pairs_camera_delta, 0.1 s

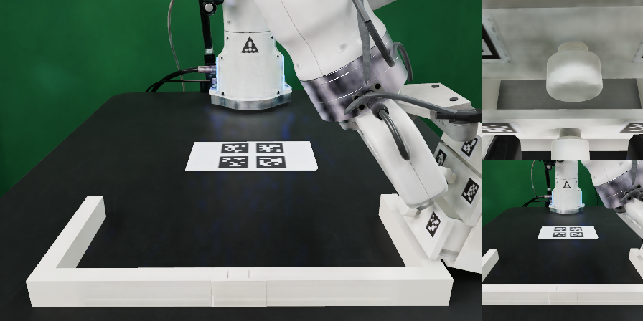R 174 23 472, 54 78 33, -1 40 -92, 39. Camera 296, -2 -92 -39

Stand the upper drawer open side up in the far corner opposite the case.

position x=+17 y=-17 z=-6 rotation rx=+0.0 ry=+0.0 rz=+0.3 grip=+1
